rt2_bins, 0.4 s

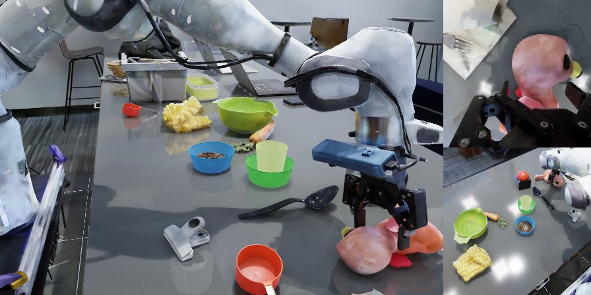R 674 -421 43, 1 -20 -98, -21 96 -20, 84. Camera 265 -880 435, 25 89 -38, 96 -26 1

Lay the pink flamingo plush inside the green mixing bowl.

0 128 128 128 128 128 128 1
